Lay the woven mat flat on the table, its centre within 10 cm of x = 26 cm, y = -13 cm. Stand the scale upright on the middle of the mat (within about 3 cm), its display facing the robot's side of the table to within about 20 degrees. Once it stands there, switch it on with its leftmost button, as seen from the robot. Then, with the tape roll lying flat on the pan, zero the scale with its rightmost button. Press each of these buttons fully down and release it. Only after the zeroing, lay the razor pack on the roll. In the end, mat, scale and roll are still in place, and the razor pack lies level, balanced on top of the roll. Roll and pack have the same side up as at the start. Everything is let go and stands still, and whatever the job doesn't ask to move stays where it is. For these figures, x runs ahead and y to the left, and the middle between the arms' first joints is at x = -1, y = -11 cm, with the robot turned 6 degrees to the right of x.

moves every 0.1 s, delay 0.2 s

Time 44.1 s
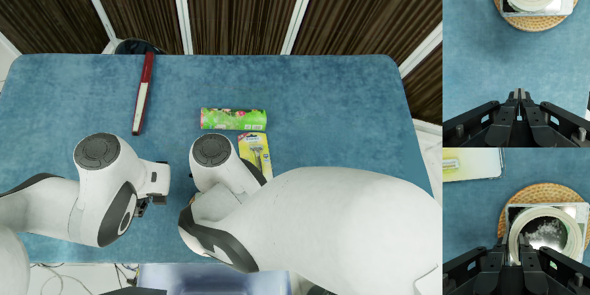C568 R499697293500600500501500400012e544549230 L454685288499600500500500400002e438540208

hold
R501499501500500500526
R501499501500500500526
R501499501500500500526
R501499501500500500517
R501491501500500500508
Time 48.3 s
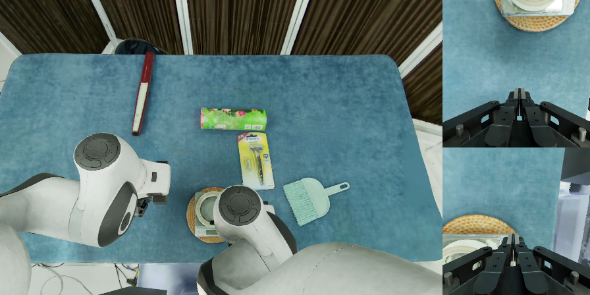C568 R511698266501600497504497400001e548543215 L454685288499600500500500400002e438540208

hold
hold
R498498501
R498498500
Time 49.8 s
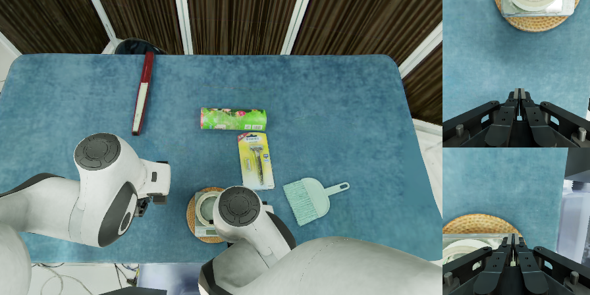C568 R511699267501600498503498400001e547543216 L454685288499600500500500400002e438540208

R500507498
R499505499
R499505499
R499505499
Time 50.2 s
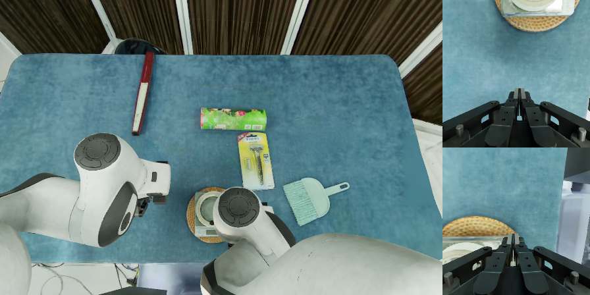C568 R511700266502600497503497400001e547544217 L454685288499600500500500400002e438540208

R499505499
R499504499
R499504499
R499504499
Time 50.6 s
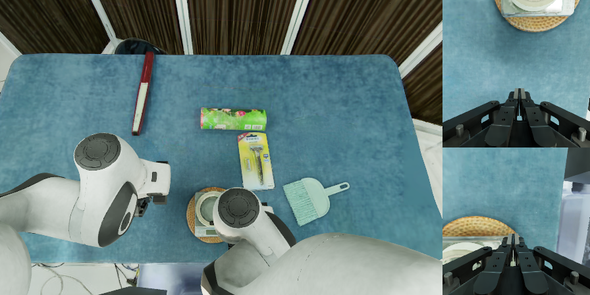C568 R511700266502600498504498400001e547544217 L454685288499600500500500400002e438540208

R499504499
R499504499
R499504499
R499504499
R499504499
R499497497
R499489495
R500478495
R500466495
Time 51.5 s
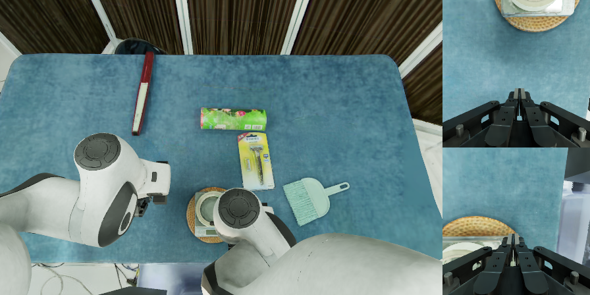C568 R511700266501600498503498400001e547543216 L454685288499600500500500400002e438540208

R508462511500511499499
R516460526500522499499
R523469542500534499499
R527479552499541500499
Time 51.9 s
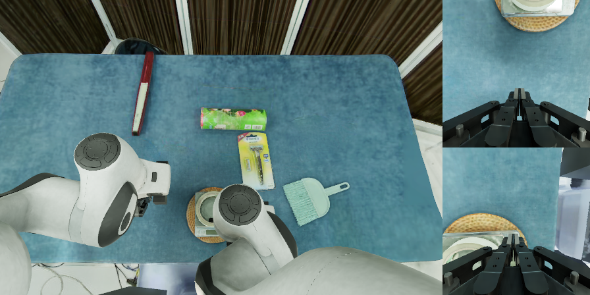C568 R511694269501600499494499400001e549542212 L454685288499600500500500400002e438540208

R528490557498545500499
R528497558498546500499
R525502559497546499499
R524504559497546499499
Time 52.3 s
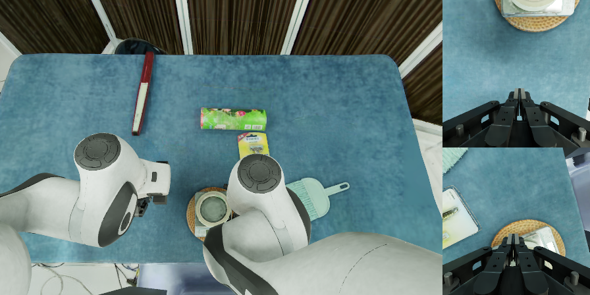C568 R519688285499600502453501412001e552542213 L454685288499600500500500400002e438540208

R523505560496546500499
R522504562497546500499
R523504562497546500499
R523505562497545499499
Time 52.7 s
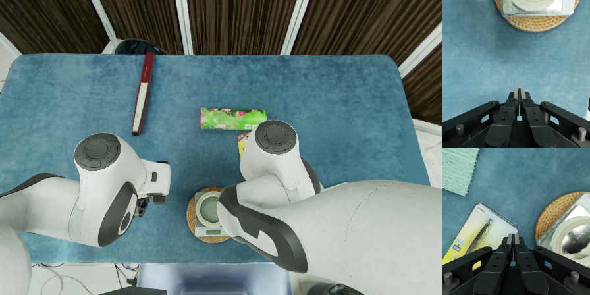C568 R527690304499600502414500449001e553546225 L454685288499600500500500400002e438540208

R518508551497537499499
R513512540497528499499
R505509524496517499499
R500505512496509500499
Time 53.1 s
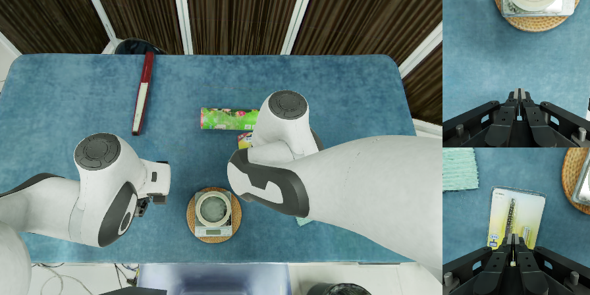C568 R533692318500600503402500481001e553549234 L454685288499600500500500400002e438540208

R498499505497504500499
R497494502497502500499
R498492501
R498492500
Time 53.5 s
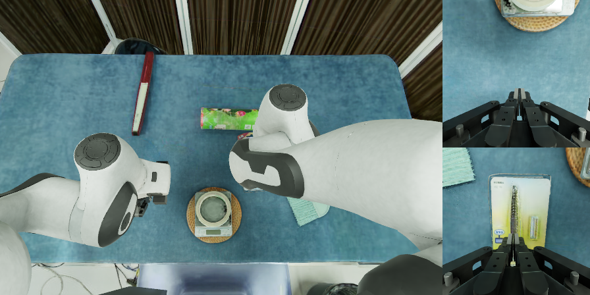C568 R533695321500600501401500488001e553552239 L454685288499600500500500400002e438540208

R498492500
R498494499
R498496498
R499497497
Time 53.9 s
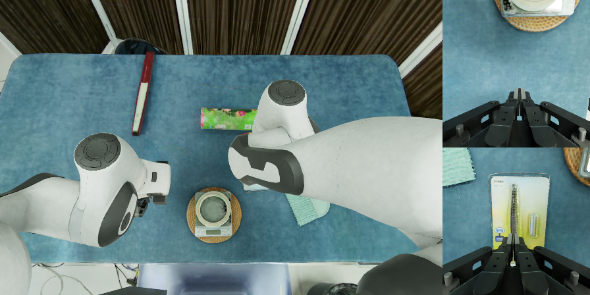C568 R533694321500600500401500489001e553552239 L454685288499600500500500400002e438540208

R499498497
R499498497
R499499497
R499500498
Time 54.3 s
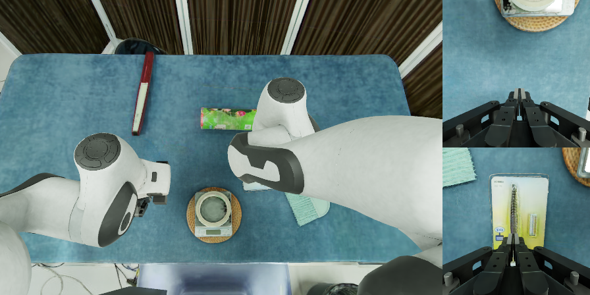C568 R533694321500600499401500489001e553552238 L454685288499600500500500400002e438540208

R500500498
R501501498
R501501498
R501500498
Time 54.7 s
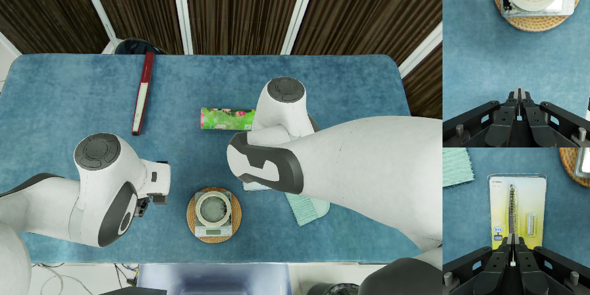C568 R532693321500600499401500489001e553552238 L454685288499600500500500400002e438540208

hold
hold
hold
hold
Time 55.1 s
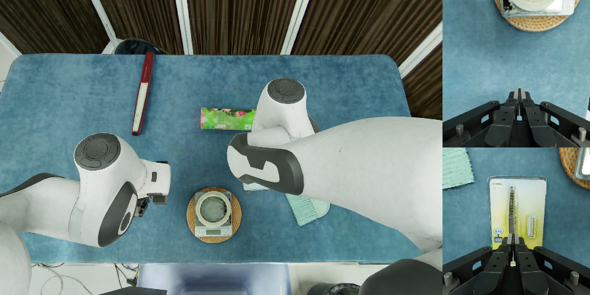C568 R532693320500600499401500489001e553552238 L454685288499600500500500400002e438540208

hold
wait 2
R501501501501499500540
R501501501501499500540
R501501501501499500540
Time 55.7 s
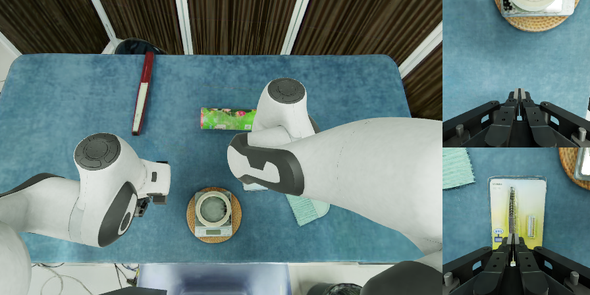C568 R532693320500600499401500489009e553552238 L454685288499600500500500400002e438540208

R501500501501499500540
R501500502501499500536
R500500502501499500528
R500509502501499500519
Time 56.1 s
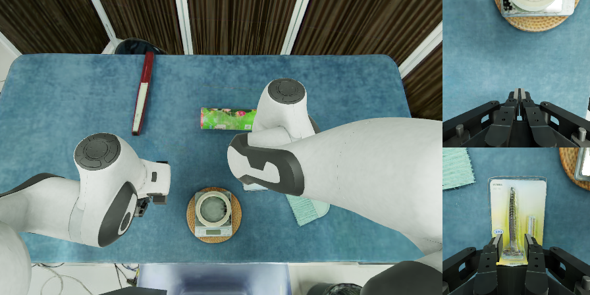C568 R533693320500600499401500489039e553552238 L454685288499600500500500400002e438540208

R500518501500500500510
R500524501
R500527502
R500525503
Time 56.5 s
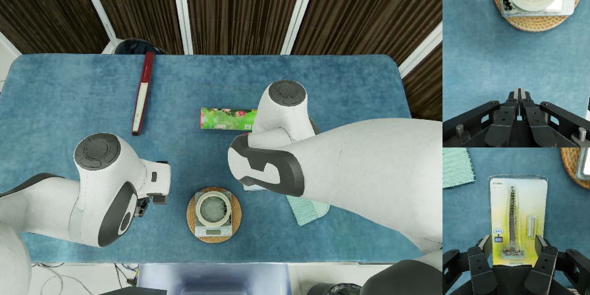C568 R533695320500600500401500488058e553552239 L454685288499600500500500400002e438540208

R501522504
R501515505
R501510506
R501507506
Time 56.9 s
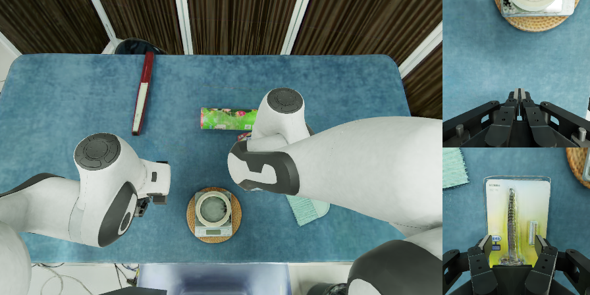C568 R532700319499600499401499488058e553554241 L454685288499600500500500400002e438540208

R501506507
R501506507
R501506506
R501505506
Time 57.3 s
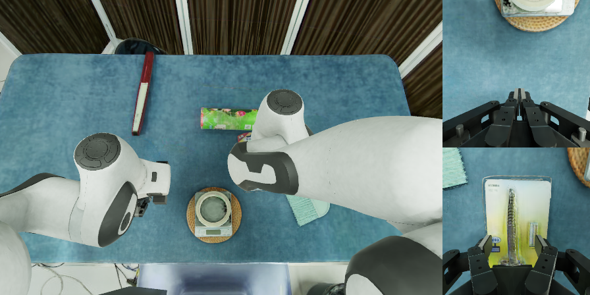C568 R532701319499600499401499489058e552555243 L454685288499600500500500400002e438540208

R501504505
R500502503
hold
hold
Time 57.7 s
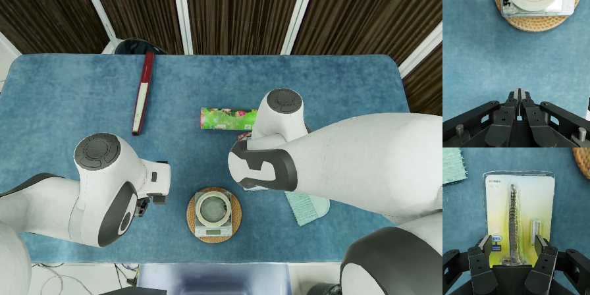C568 R533702321499600499401499488058e552556244 L454685288499600500500500400002e438540208

R499498499
R499498498
R500498498
R500498498
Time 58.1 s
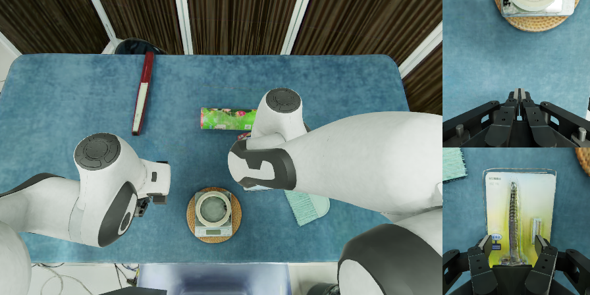C568 R533702321500600499401500488058e552556244 L454685288499600500500500400002e438540208

R500498498
R500498498
R500498498
R501498498500500500460
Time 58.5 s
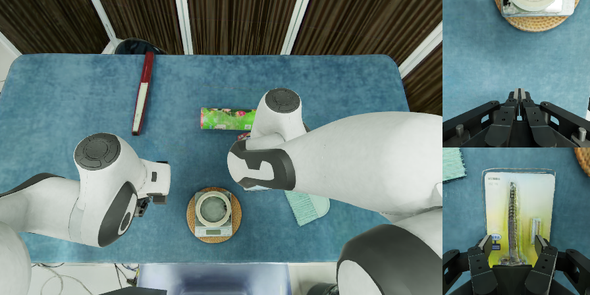C568 R533702321500600499401500489058e552556244 L454685288499600500500500400002e438540208

R501498498500500500460
R501498498500500500460
R501498498500500500460
R501498498500500500464
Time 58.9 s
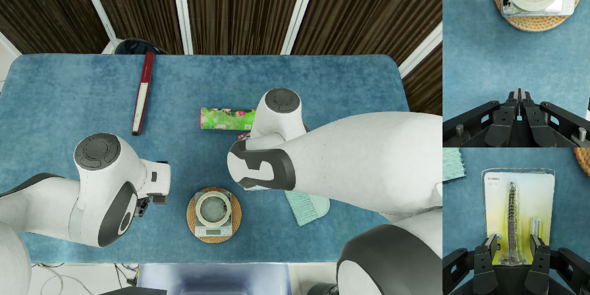C568 R533702321500600500401500489034e552556244 L454685288499600500500500400002e438540208

R501499497500500500467
R501490497500500500467
R500481498500500500467
R500471499
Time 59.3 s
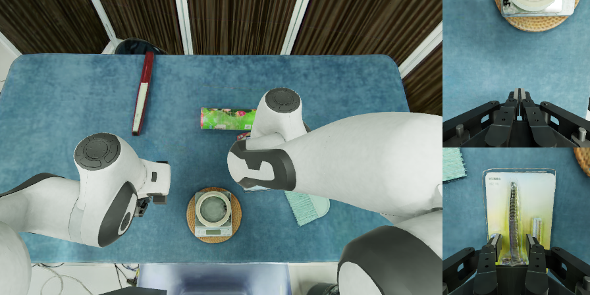C568 R533701321500600500401500489033e552555243 L454685288499600500500500400002e438540208

R500464498
R500472496
R499482495
R499492494
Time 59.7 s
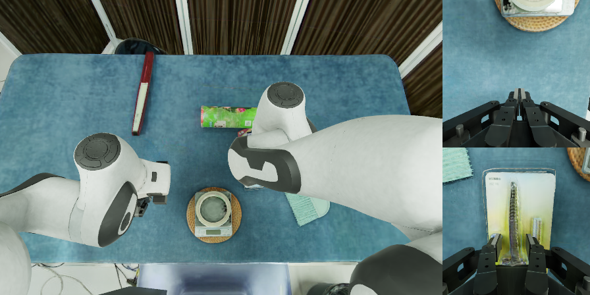C568 R533694322500600501401500489033e553553239 L454685288499600500500500400002e438540208

R498499494
R498501495
R498501496
R497500498
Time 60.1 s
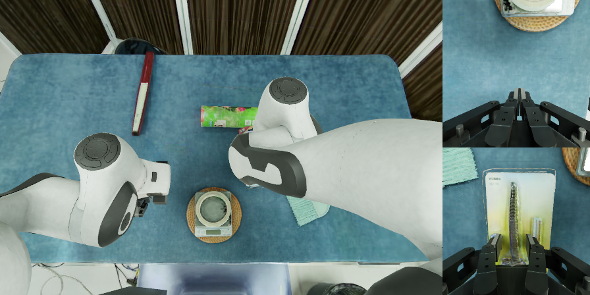C568 R533692321501600501401501489033e553551237 L454685288499600500500500400002e438540208

R497500499
R497499500
R498499501
R499499502
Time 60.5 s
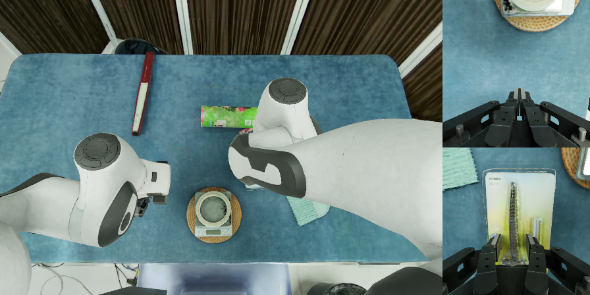C568 R533692320500600500401500489033e553551237 L454685288499600500500500400002e438540208

R500499502
R500499502
R500499502
R501500502
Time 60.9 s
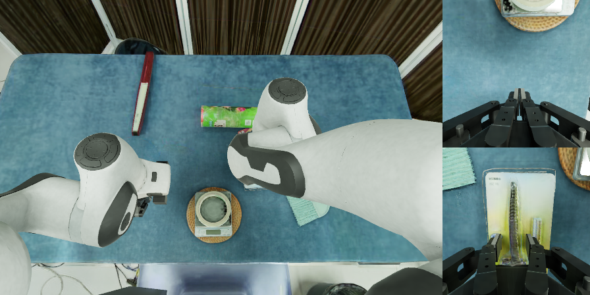C568 R532692320500600500401500489033e553551237 L454685288499600500500500400002e438540208

hold
hold
hold
hold
hold
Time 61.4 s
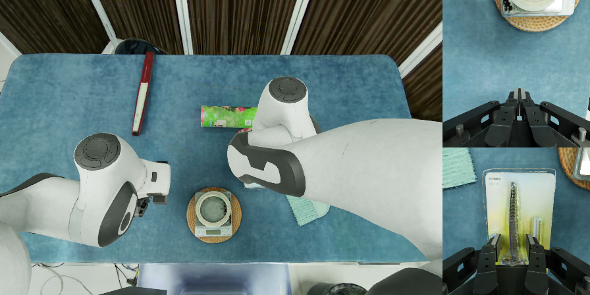C568 R533692321500600500401500489033e553551236 L454685288499600500500500400002e438540208

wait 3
R494493495
R490485489
R475482471
R462479454
R451482436
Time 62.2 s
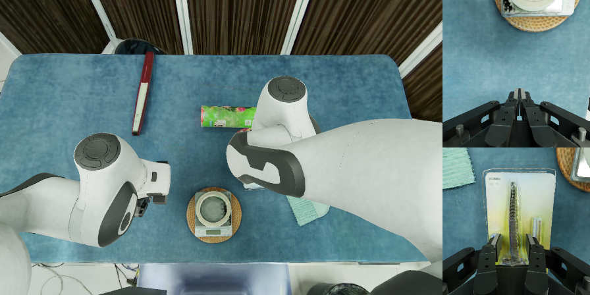C568 R530690320499600499401499487033e552550234 L454685288499600500500500400002e438540208

R445484425
R445487421501503499490
R448489423502503499490
R458494434503503499490
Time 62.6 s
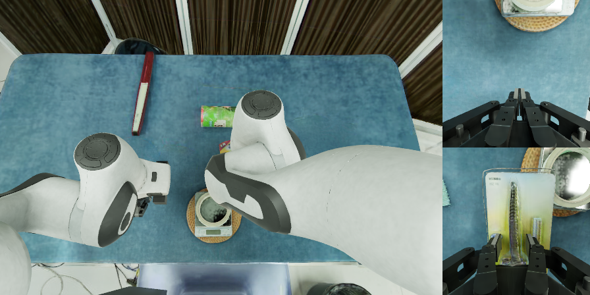C568 R512686300499600497401499486033e550546224 L454685288499600500500500400002e438540208

R466499444503504499490
R480508464504504500490
R491514481504504501490
R499516493504504501490
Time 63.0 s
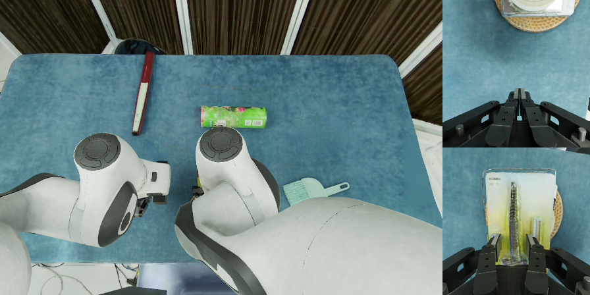C568 R501686285501600496401501485033e548543217 L454685288499600500500500400002e438540208

R502516498503503501490
R501513500503503501490
R501510502503503500490
R501507502504503500490
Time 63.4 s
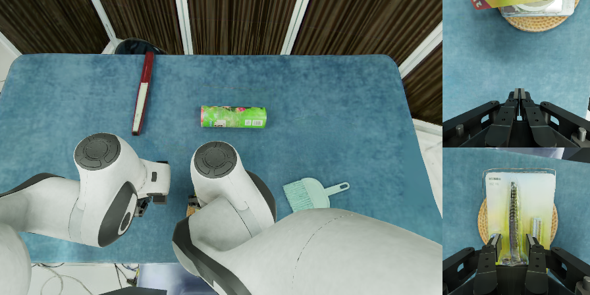C568 R500689282501600496401500486033e547543217 L454685288499600500500500400002e438540208

R501505503504503500490
R501504503504502500490
R500504502504502500490
R500504500503501500490
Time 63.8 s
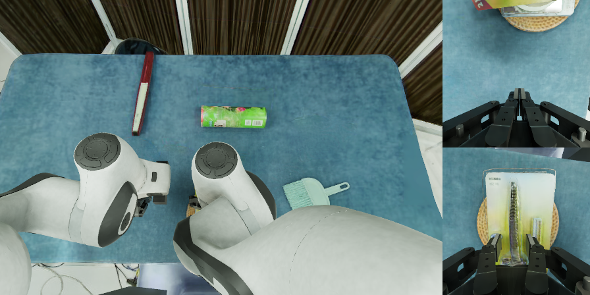C568 R501690283500600497401500487033e547544218 L454685288499600500500500400002e438540208

R500504499
R500502499
hold
hold
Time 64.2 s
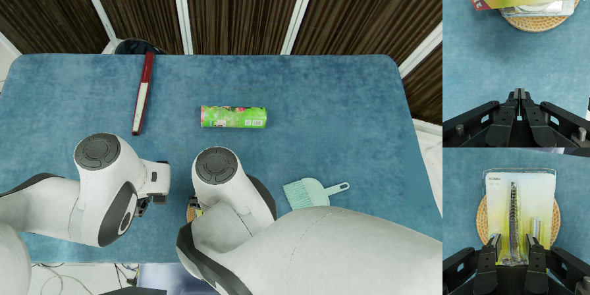C568 R501691283500600500401500487033e546544218 L454685288499600500500500400002e438540208

hold
R500500500500502500537 L500500500500500499540
R500499500500502500537 L500500500500500499540
R500499500500502500537 L500500500500500500540
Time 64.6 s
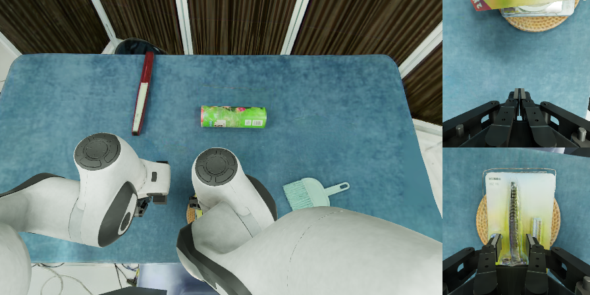C568 R501691283500600500401500487033e546544218 L454685288499600500500500400005e438540208

R500499500500502500528 L499500500500501500540
R500486500500502500520 L499500500500501500540
R500473500500502500511 L499500500500501500540
R506454500 L499500500500500500540
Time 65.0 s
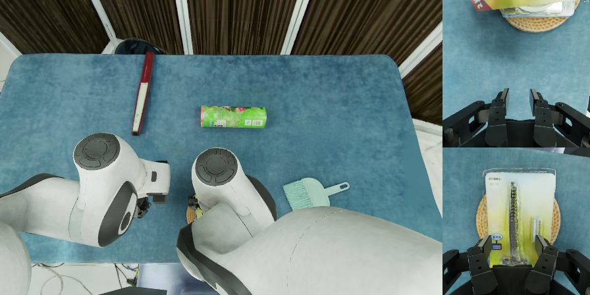C568 R501691283500600500401500487068e547544217 L454685288499600500501500400038e438540208

R512438498 L499500500500500500539
R519437496 L499500500500500500530
R523441495499497500500 L499500500500500500522
R518460493498494501500 L499500500500500500514
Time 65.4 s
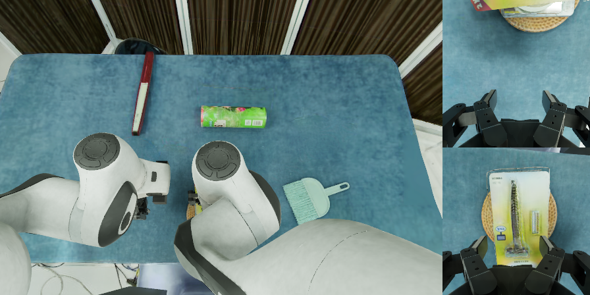C568 R502679284501600501400501493070e550542209 L454685288499600500500500400072e438540208

R513477491497493501500 L499500500500500500505
R508490490496492501500
R505497490496492500500
R504498491496492500500
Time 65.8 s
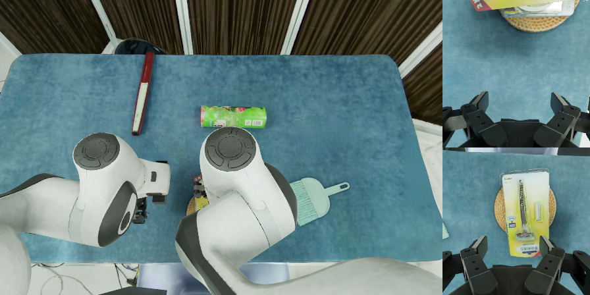C568 R506670285501600503400501496070e554540200 L454685288499600500500500400085e438540208

R503497493496492501500
R503496495497492501500
R502496497498492501500
R501496499500492500500
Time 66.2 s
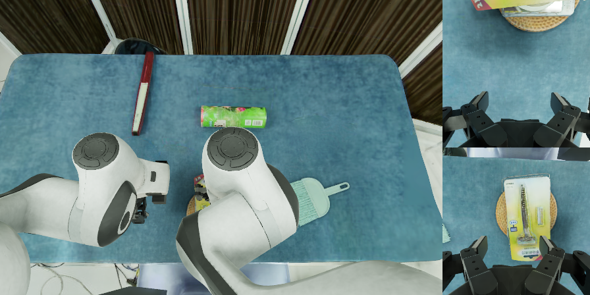C568 R507670283500600500400500495070e554540199 L454685288499600500500500400085e438540208

R499497499500494500500
R498499499500496500500
hold
hold
